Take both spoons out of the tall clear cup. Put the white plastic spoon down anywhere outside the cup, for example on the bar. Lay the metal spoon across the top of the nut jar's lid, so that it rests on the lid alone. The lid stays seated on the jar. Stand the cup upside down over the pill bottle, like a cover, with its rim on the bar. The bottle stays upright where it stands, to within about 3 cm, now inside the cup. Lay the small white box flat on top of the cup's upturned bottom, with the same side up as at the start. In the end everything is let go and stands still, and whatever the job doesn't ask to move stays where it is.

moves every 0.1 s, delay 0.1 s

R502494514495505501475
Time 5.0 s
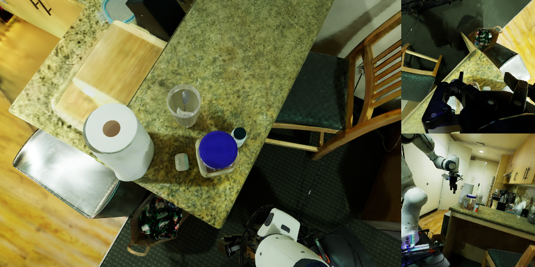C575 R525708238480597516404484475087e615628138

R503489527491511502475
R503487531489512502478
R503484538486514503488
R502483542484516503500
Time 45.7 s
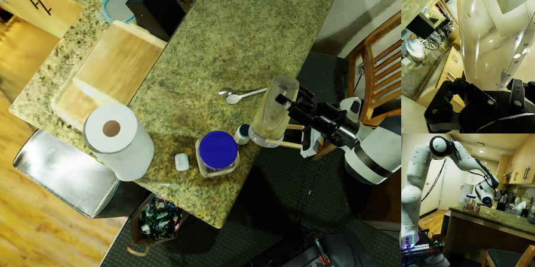C575 R550677329416480550468444424076e605630192

R477506480524495498490
R477507480524495497490
R482507485516496498490
R483507486514495498490
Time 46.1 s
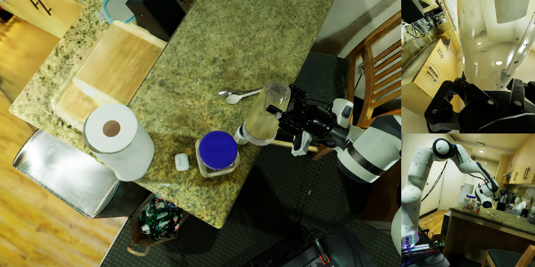C575 R544677324413472541469468411076e604632195

R484505486514495498490
R484504486514494497490
R487505490509495498490
R488505492508496499490
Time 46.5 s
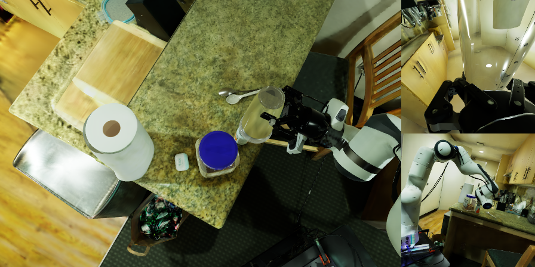C575 R541678321411469533470484406076e604633198

R488505492507496499490
R488506490508495499490
R487506490508495498490
R487506490508495498490
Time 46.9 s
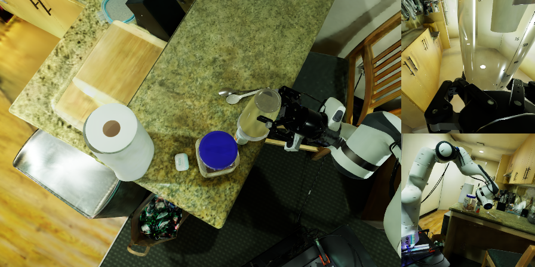C575 R538678319410468529472494404076e603634199

R490505492506496499490
R492505494503496500490
R494505495500497500490
R496505496
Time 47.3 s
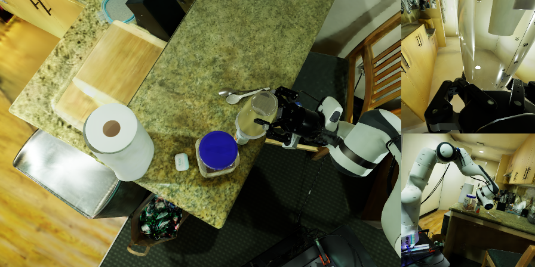C575 R536678318409468525473501404076e603634200

R496504496499497500490
R496504496499497501490
R496504496
R497503498
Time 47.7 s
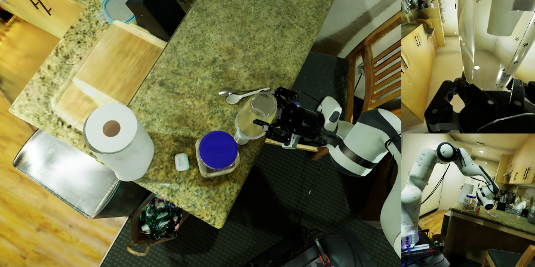C575 R536679317408468523475502403076e603635201

R499502499
hold
R501498501
R501498501
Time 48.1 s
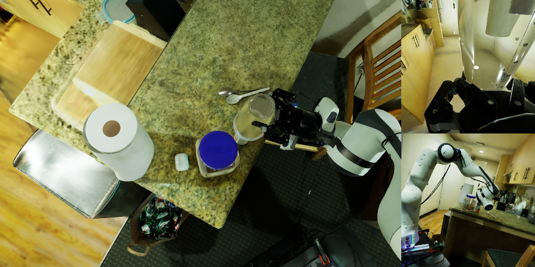C575 R535680317408468522476501403076e602635202

hold
hold
hold
hold
